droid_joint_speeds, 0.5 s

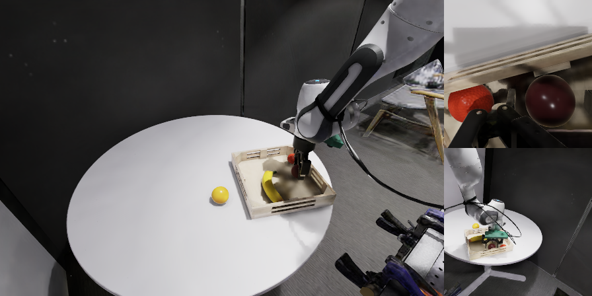R joints -8 40 1 -118 -1 157 -54, 569 -60 28, -1 1 -100, -75 66 2, 77. Camera 220 526 585, 68 -46 -57, -59 -81 -4

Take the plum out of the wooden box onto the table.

[0.01, 0.00, 0.00, -0.02, -0.01, 0.03, 0.00, 0.58]
